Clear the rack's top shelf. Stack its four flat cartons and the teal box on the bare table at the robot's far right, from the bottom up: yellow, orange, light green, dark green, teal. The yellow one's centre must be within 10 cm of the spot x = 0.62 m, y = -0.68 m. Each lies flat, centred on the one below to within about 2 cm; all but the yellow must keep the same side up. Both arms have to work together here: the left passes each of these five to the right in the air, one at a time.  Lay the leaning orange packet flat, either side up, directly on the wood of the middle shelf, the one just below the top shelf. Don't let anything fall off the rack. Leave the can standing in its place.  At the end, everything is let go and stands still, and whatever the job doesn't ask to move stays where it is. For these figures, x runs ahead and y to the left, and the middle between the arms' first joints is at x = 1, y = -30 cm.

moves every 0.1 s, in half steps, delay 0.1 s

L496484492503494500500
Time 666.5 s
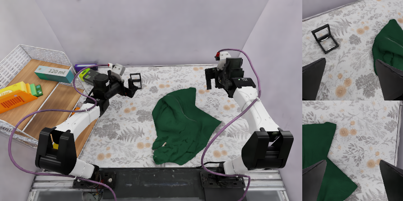C556 R580670393502563578598485509092 L468671393554527580584489447092

L491468482503488500500
L481430463507478501500
L477390447511468499500
L470364436514460499500
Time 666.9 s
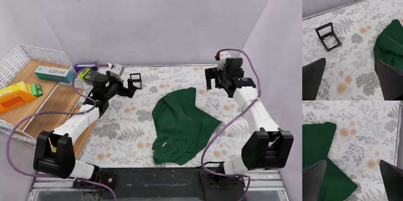C556 R580670393502563578598485509092 L466668391549528583587490452092

L464360434514454499500
L458366438511450499500
L452366442510448501500
L448368441509446502500
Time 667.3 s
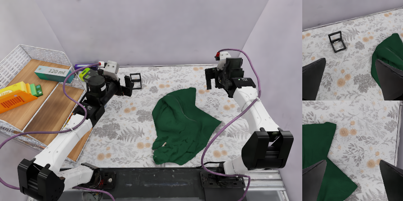C556 R580670393502563578598485509092 L464648380534520592594494467092

L446370437509444502500
L443370434509444502500
L440374432507442504500
L434376432508442506500
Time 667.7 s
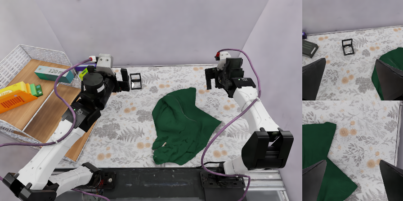C556 R580670393502563578598485510092 L460628371514514598599497487092

L433376431508440506500
L428398440504440508500
L423418446502438510500
L408450457499436510500
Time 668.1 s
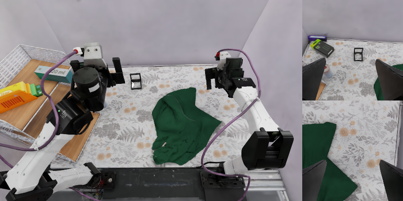C556 R580670393502563578598485510092 L454606361491507599600498509092

L400468464498436509500
L396476468499438507500
L404478472502444504500
L423482477502456501500
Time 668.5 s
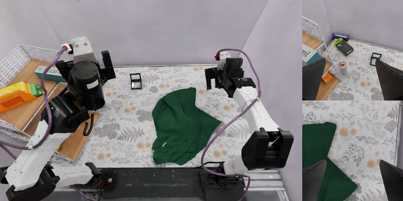C556 R580670393502563578598485510092 L443601357465506593594501535092

L433484480502462501500
L444482482502468501500
L450486485502472501500
L458486485502474501500
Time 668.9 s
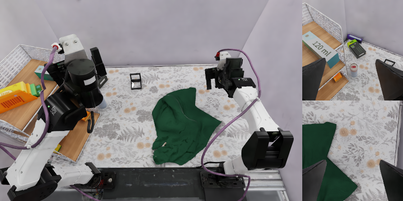C556 R580670393502563578598485510092 L434599354449504586586502551092

L463488488503478500500
L472488490503484500500
L474490491500484500500
L474490491500486500500
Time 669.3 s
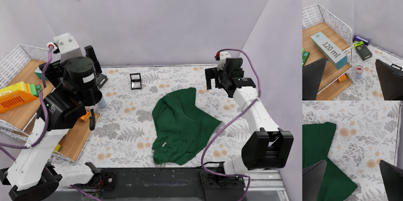C556 R580670393502563578598485510092 L430598353442503581581502558092

L474488491502484501500
L474492491502486501500
L479494491502488501500
L485494493500492500500
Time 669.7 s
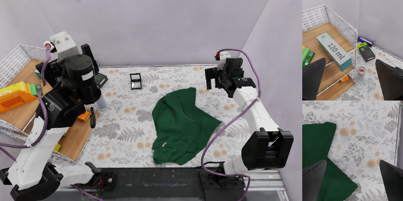C556 R580670393502563578598485510092 L427597353438503578578502562092

L490494494
L491494495
L491496495
L493496496
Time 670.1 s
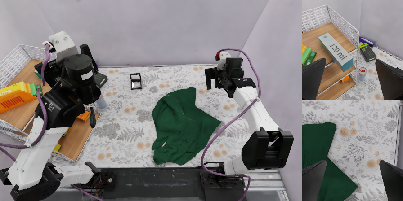C556 R580670393502563578598485510092 L427597352437503577577502563092

L493496496
L496498499
L497500497
hold
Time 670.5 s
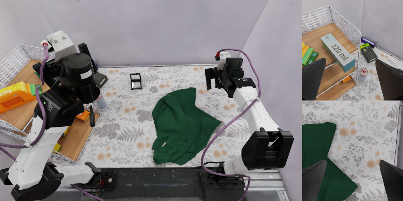C556 R580670393502563578598485510092 L426596352435503576576502565092

hold
hold
hold
L500504503500500500460
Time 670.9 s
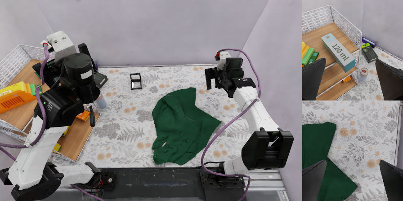C556 R580670393502563578598485510092 L426596352435503576576502565092

L501508506500498500460
L499514507498496499460
L499522510497494497460
L500528513497492497460
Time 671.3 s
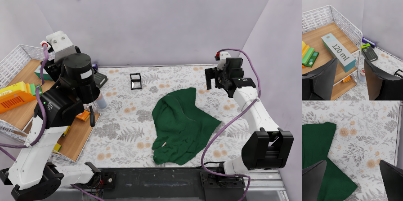C556 R580670393502563578598485510092 L425597352434503575575501566043

L500530513495492496464
L495526509497492497485
L493524505498492496495
L493536502498494496500
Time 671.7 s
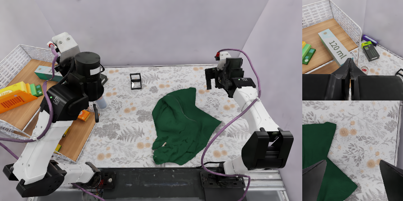C556 R580670393502563578598485510092 L426601354432506573573502568000

L493548502498494499500
L493562502497494500500
L492570501
L492548501505496497500
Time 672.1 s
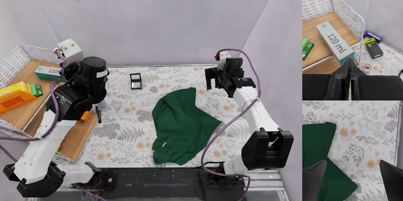C556 R580670393502563578598485510092 L425608355430508571572506570000

L490530499509496495500
L482510503511494493500
L474502507509494495500
L462500508505488497500
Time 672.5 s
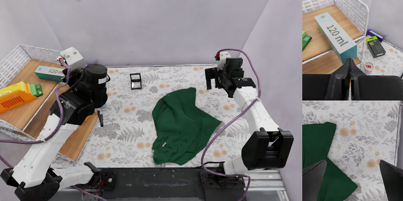C556 R580670393502563578598485510092 L423614355428508569570504572000

L458502509503486500500
L454500511501482498500
L453502513500480500500
L453504516499486502500
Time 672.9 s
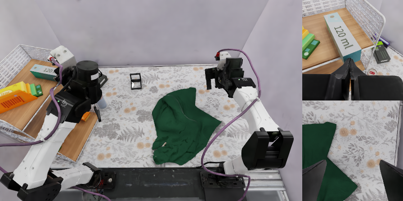C556 R580670393502563578598485510092 L415613355422507562562501578000

L456502518500494500500
L459498515
L464500515
L485498506500512500500
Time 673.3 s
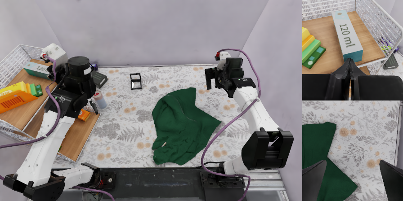C556 R580670393502563578598485510092 L407614356417507555556501583000

L505496497500514500500
L512496486499514502500
L508498481499510502500
L505502478497508503500
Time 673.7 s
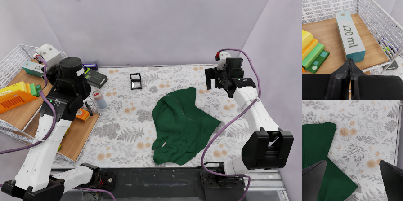C556 R580670393502563578598485510092 L405613355418507557557500582000

L504508483495508503500
L504512485492506504500
L502512488492504504500
L500512487492504504500
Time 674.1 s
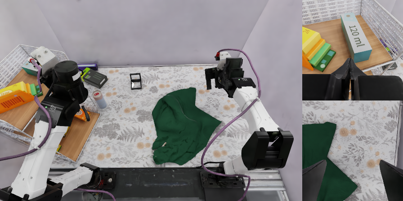C556 R580670393502563578598485510092 L404611352419506558558498582000

L500510484495504503500
L500510487495504503500
L502510491495504503500
L504512498493504502500
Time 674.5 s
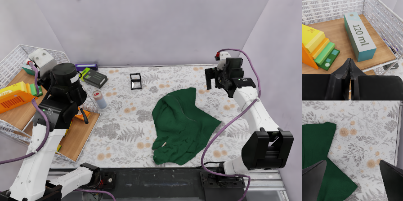C556 R580670393502563578598485510092 L403611349419506558558498582000

L505514504492504504500
L505514504492504504500
L506510505495504503500
L506510505495504503500
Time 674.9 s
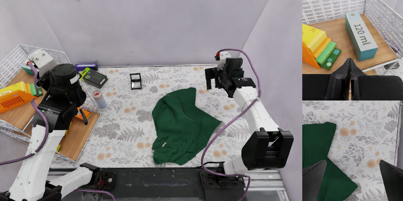C556 R580670393502563578598485510092 L403612349419507558558499582000

L505506504
L503500503
L502496501
L502494501
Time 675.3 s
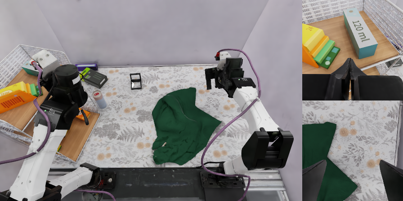C556 R580670393502563578598485510092 L404613349419507558559503581000

L502496501
hold
hold
hold
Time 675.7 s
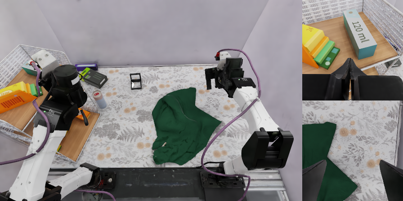C556 R580670393502563578598485510092 L404613349420507559559502581000

hold
L488502505
L475504511
L456506518
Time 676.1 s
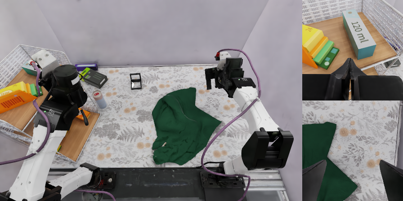C556 R580670393502563578598485510092 L404613350420507560560502580000

L441504524500502500500
L443500531
L452498536503508500500
L471496541503508500500
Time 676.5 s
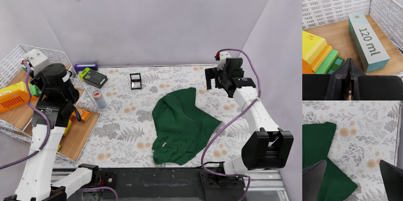C556 R580670393502563578598485510092 L395615352418508557557502582000

L481498544502508501500
L496500549500504500500
L503496544
L506494536
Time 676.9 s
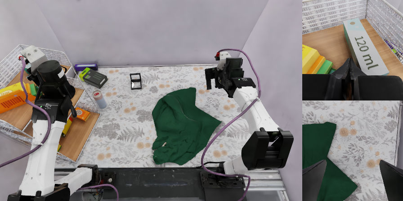C556 R580670392502563578598485510092 L392616357420508559559503580000

L505482525506498499500
L501480508508488499500
L493480496508478499500
L483482486508466499500
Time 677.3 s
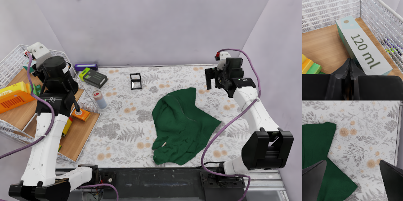C556 R580670392502563578598485510092 L393617361419509558558505581000

L477482478508462499500
L478484476508464499500
L479490472507468498500
L482494472506470499500
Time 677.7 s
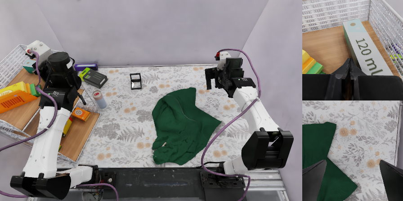C556 R580670392502563578598485510092 L391616361413508548548504587000

L486496476504476498500
L490502481504482498500
L494504485503488500500
L496502486503492500500
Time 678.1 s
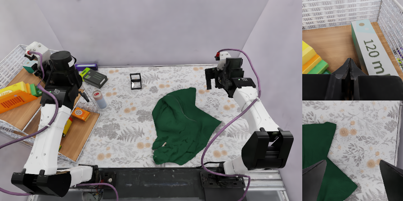C556 R580670392502563578598485510092 L389617359408507539539503592000

L496502489503492500500
L496502489503494500500
L496502489501494498500
L495502491
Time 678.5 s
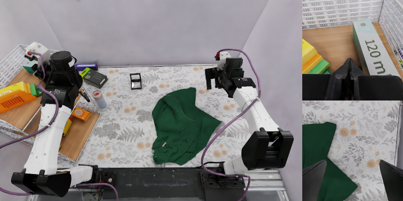C556 R580670392502563578598485510092 L389617358408507538538502592000

L495502491
L496502492
L496502492
L496502492
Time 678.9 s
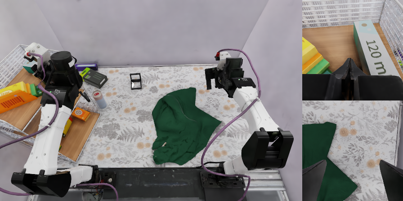C556 R580670392502563578598485510092 L389617358407507537537500593000

L498502493
L498502496
hold
hold
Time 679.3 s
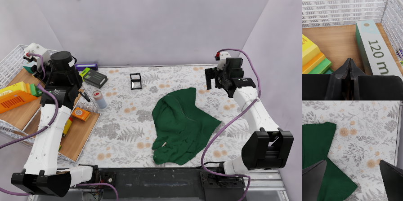C556 R580670392502563578598485510092 L389617357407507536536501593000

hold
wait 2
L497502495
L494504485
L495506472
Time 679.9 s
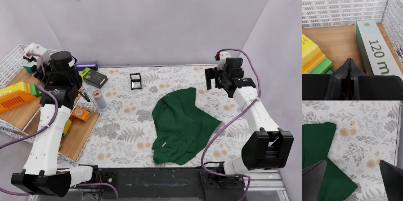C556 R580670392502563578598485510092 L389617357407508536536501593000

L497506463
L500506456
L502506457
L503506469
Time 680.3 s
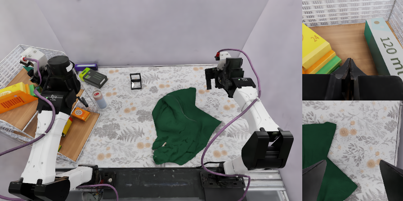C556 R580670392502563578598485510092 L389617351407508536536502593000

L503506471
L505504475
L506504477
L505504481
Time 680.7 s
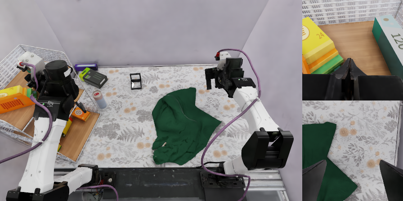C556 R580670392502563578598485510092 L389617346407508536537503593000

L504504480
L504504483
L503504481
L503504481
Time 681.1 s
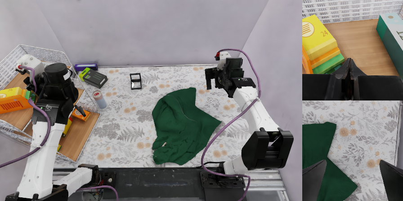C556 R580670392502563578598485510092 L389617343407508536537503593000

L503504487
L504504493
L503504500
L502504501
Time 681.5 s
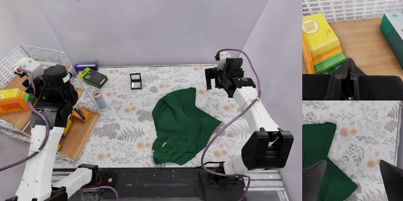C556 R580670392502563578598485510092 L389617341407508536537504593000

L502504501
L502504501
L502504501
L502504504
L502504504
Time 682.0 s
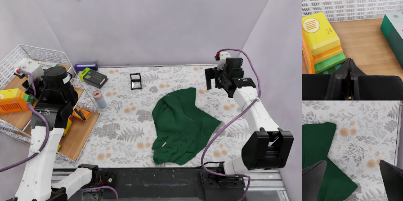C556 R580670392502563578598485510092 L389617341407507536536502593000

L501504506
L501504506
L501504506
L502504504
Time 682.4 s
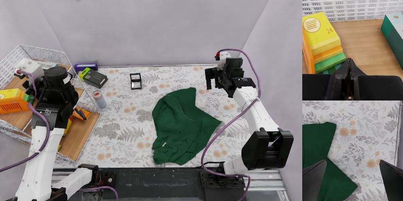C556 R580670392502563578598485510092 L389617341407507535535501594000

L502504504
L502502504
L502502504
L502502504
hold
L503494505
L504486511
L516460508500504503500
L529430506503508505500
L538402492509512508500
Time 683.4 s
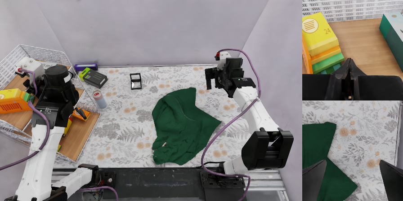C556 R580670392502563578598485510092 L391616343407508537537503593000

L533384470512508510500
L494402435512490510540
L461422413512474510540
L450446419512470507540
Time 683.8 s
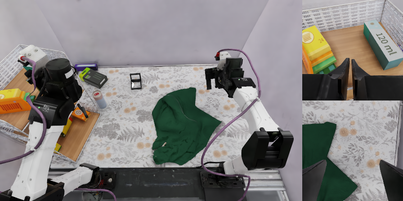C556 R580670392502563578598485510092 L397606343410504544545506589022

L445460420513466506532
L449470434512468505529
L452476442510470503518
L460476448512474502500
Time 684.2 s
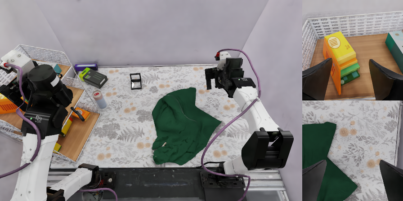C556 R580670392502563578598485510092 L389603333405500532532505595069

L469474456512480502500
L474478463512484502500
L477480468512486502500
L480480468512486502500
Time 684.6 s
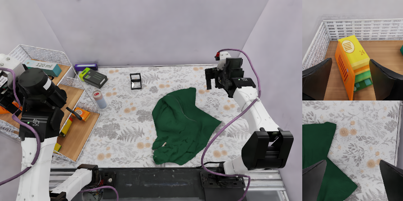C556 R580670392502563578598485510092 L384602327403498523523505597070

L482478469512488502500
L483478470512488502500
L482480472512490502500
L486480476512492502500
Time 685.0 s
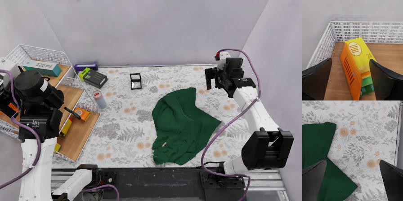C556 R580670392502563578598485510092 L382602324402498517517505598070

L490482481512494502500
L495480488512498502500
L496480489510498501500
L496480489510498501500
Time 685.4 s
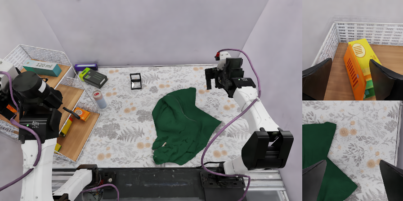C556 R580670392502563578598485510092 L381602323401497515515504599070

L496480489510498501500
L498480490510498501500
L499480492510500501500
L499482494507500501500
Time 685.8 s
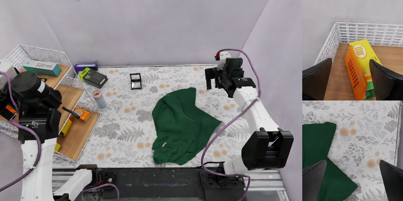C556 R580670392502563578598485510092 L380602322401497514514503599070

L501490496
hold
hold
hold
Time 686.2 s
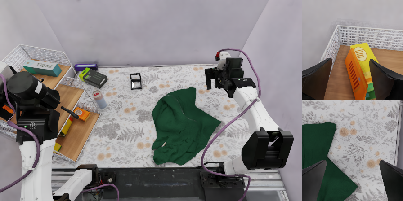C556 R580670392502563578598485510092 L380600322401496514514500599070

hold
L502510507500504500495
L503516513500506500495
L504522514500506500500
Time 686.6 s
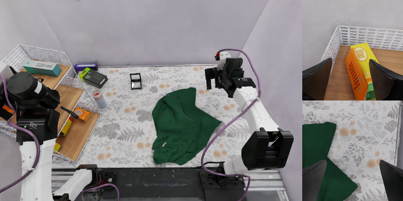C556 R580670392502563578598485510092 L380599321401496514514500599067

L503528518497506500500
L503532518
L503528518
L501526514
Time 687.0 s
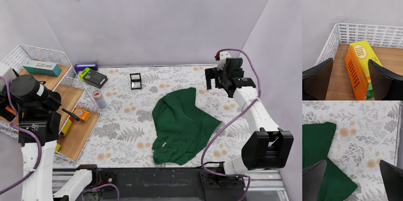C556 R580670392502563578598485510092 L380602322401496515515500599065

L503526513
L504524511
L502518510
L502512510
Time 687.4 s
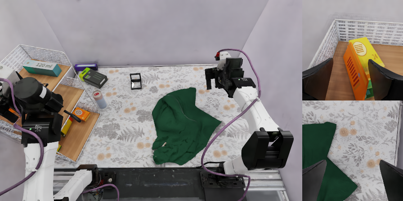C556 R580670392502563578598485510092 L380605322401496515515500599065

L502510510
L502512510
L502512510
L502510510
L502506507
